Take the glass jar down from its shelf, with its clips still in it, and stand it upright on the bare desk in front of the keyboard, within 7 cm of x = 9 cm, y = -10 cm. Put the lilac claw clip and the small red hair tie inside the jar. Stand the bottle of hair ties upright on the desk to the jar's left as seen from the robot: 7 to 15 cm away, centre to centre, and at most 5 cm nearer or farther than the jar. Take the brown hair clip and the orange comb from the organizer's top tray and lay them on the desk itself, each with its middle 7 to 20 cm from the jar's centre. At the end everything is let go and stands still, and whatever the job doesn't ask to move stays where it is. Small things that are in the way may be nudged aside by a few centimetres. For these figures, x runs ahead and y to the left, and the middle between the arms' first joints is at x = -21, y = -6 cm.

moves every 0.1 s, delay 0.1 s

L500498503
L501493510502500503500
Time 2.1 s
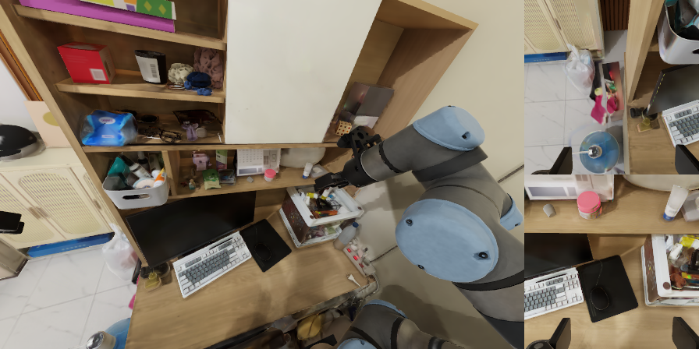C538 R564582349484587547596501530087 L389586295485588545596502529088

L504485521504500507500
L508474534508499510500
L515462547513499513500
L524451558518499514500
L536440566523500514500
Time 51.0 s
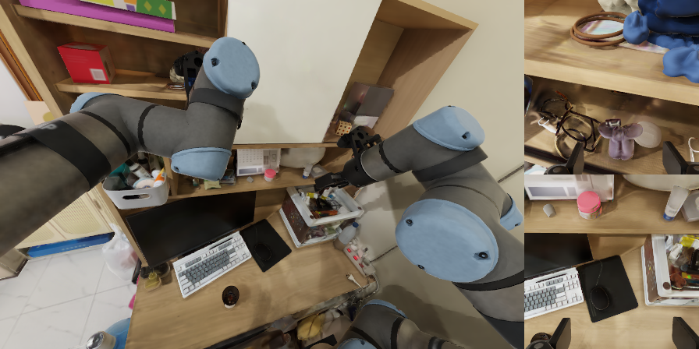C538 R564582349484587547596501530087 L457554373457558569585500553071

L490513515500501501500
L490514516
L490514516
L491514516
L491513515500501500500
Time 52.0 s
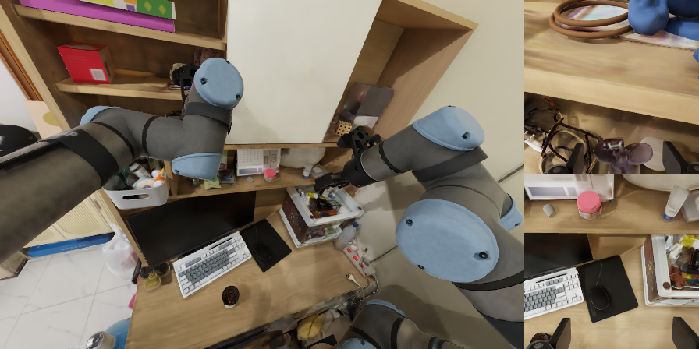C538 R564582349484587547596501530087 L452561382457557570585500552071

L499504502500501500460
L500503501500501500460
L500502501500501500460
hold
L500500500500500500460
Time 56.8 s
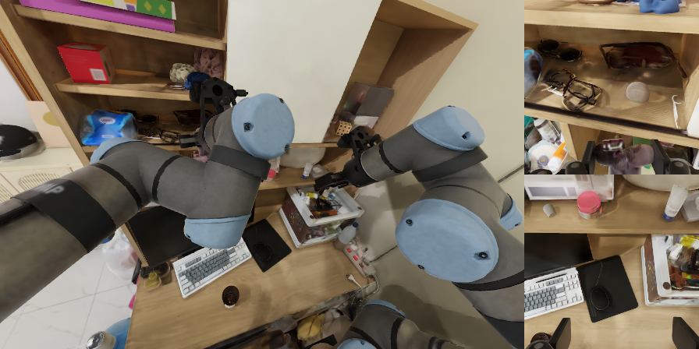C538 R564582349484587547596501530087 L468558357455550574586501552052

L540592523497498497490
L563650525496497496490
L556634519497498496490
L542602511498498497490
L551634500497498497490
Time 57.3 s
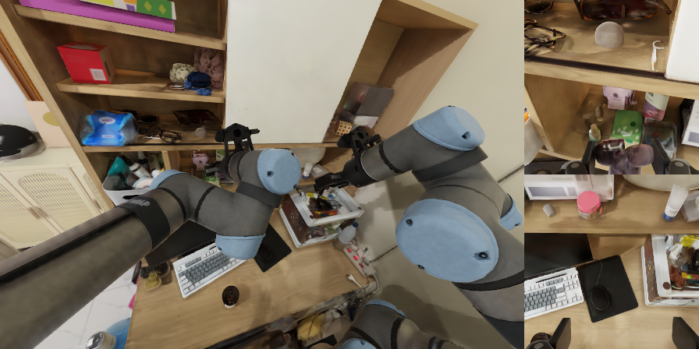C538 R564582349484587547596501530087 L480585363455554571585500553052

L539604497498498498490
L554658481497497497490
L542627481498498498490
L531597482
L535633462498498499490
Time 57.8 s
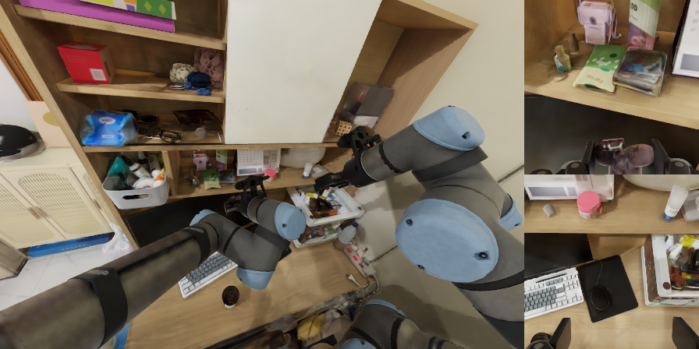C538 R564582349484587547596501530087 L494626361455557569583499555052

L526604467
L530650440498497499490
L522619449
L518645424499497500490
L511609438
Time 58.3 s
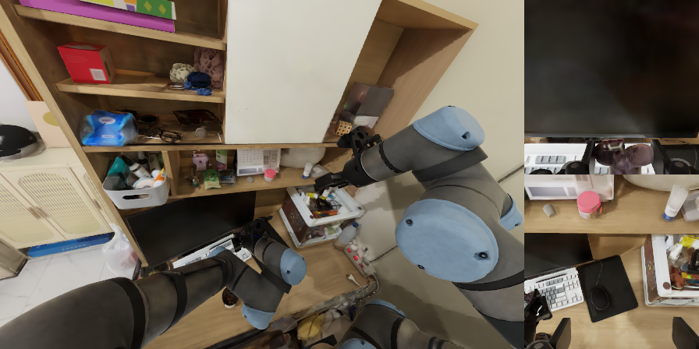C538 R564582349484587547596501530087 L502663348454559567582500557052

L503623418
L499590436
L492594424501498501490
L487586424
L486571432
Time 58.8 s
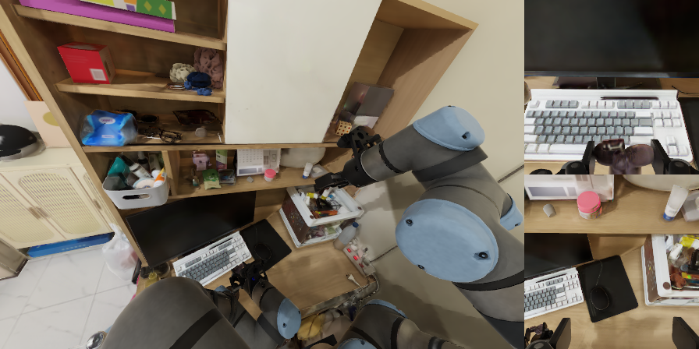C538 R564582349484587547596501530087 L503693329452559566581500559052

L489550450
L492529468
L495515482
L498507491
L499503495
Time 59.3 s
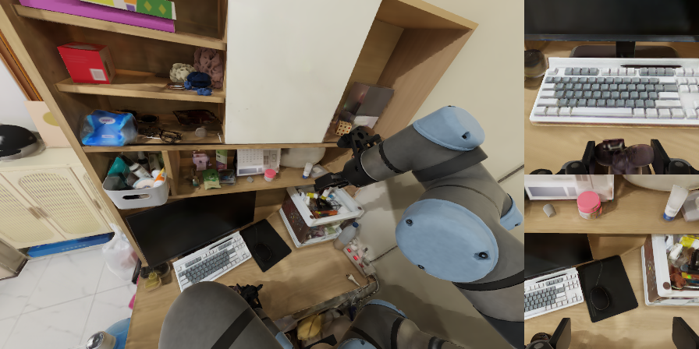C538 R564582349484587547596501530087 L500708315451558565580500560052

L500501497
hold
hold
hold
hold
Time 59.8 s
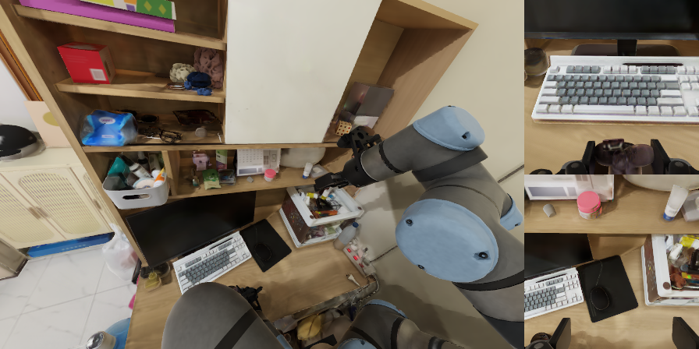C538 R564582349484587547596501530087 L500708314451558566580500560052

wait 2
L500506501
L500512501
L500517501
L499521501
L499518501
L499518500
L499518500
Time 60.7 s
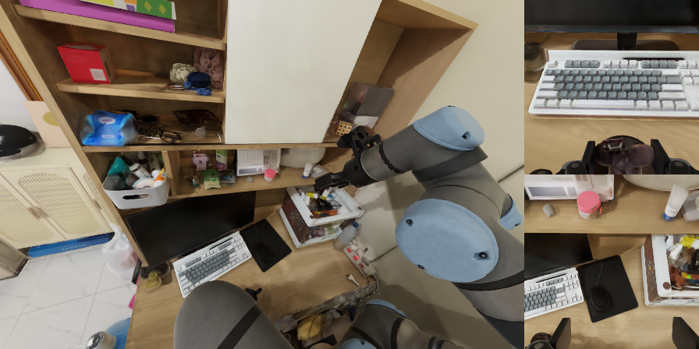C538 R564582349484587547596501530087 L500713314451558566580500559052

L499518500
L500518501
L500517501
L500515501
L499513501
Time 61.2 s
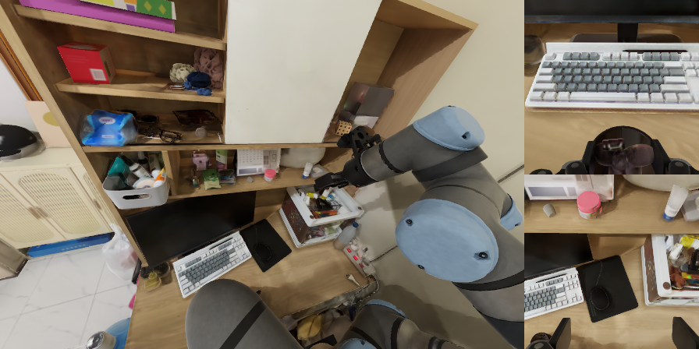C538 R564582349484587547596501530087 L500718314451558566580500559052

L499509500500500500514
L499506500500500500513
L499503500500500500513
L500502501500500500513
L500501501500500500513
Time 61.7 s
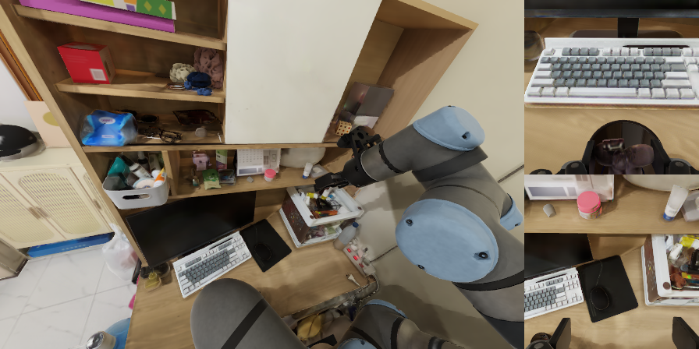C538 R564582349484587547596501530087 L499720314451558566580500559065

hold
hold
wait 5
L500494500
L500488500
L500482500
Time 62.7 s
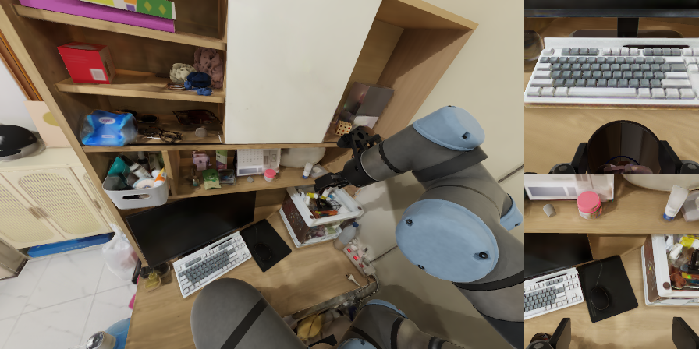C538 R564582349484587547596501530087 L499720314451558566580500559065

L500478500
L500481500
L500486500
L500491499
L500495499
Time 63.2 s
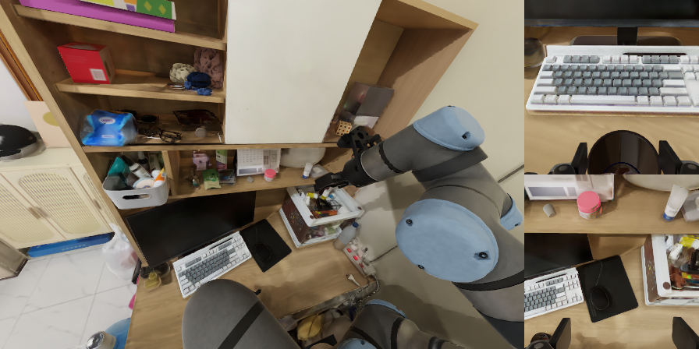C538 R564582349484587547596501530087 L499715314451558566580500559065

L500497500
hold
hold
hold
hold
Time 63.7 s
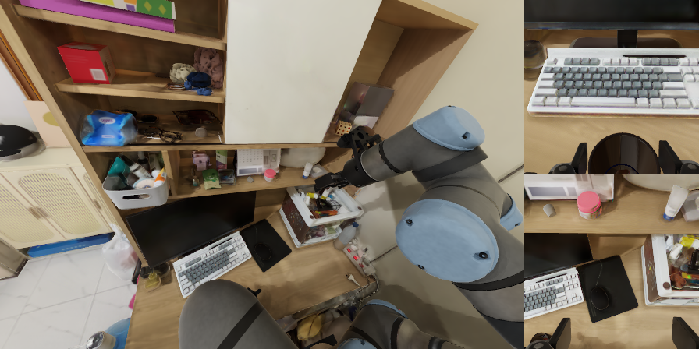C538 R564582349484587547596501530087 L499714314451558566580500559065

hold
L497500501
L489498505498498500500
L476495511495496501500
L459491518491494501500
L442488523487492500500
L424484526484490499500
L408481526481488497500
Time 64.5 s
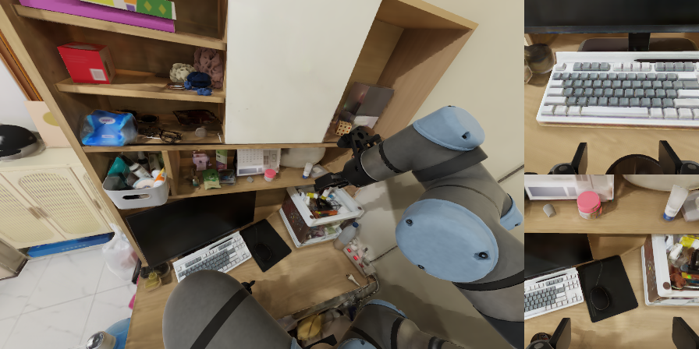C538 R564582349484587547596501530087 L491712318448561560578504563065

L393478522479486496500
L381476514478485493500
L373474504477485491500
L401480498482488492500
L399480488483488490500
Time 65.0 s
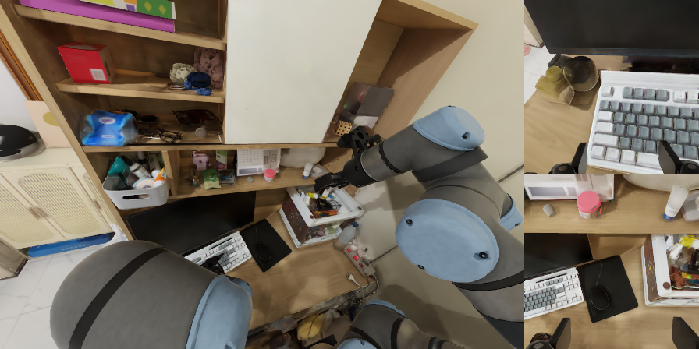C538 R564582349484587547596501530087 L459706325444574537569516571065

L398479478484488487500
L391477467484487484500
L388476456485487482500
L393476446488487480500
L402477439491487479500
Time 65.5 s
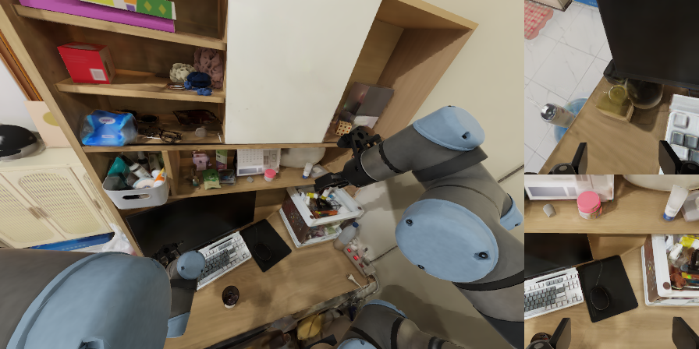C538 R564582349484587547596501530087 L423698317454587514561520577065

L414479435494488479500
L426480434497488479500
L439482436500489481500
L450485440502490483500
L460487446504491485500
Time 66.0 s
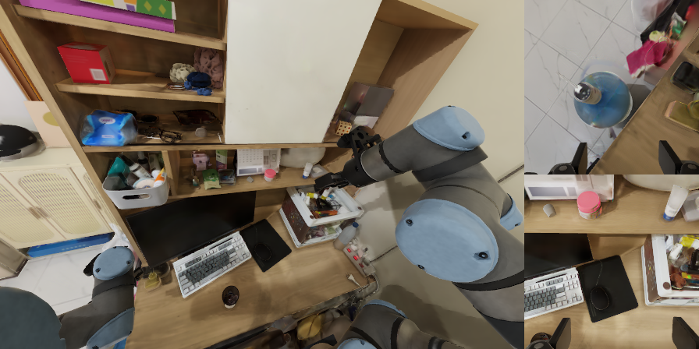C538 R564582349484587547596501530087 L399692299472596504554512583065

L469489453505492487500
L477491461505493490500
L483493469505495492500
L489496478504496495500
L493498486503498497500
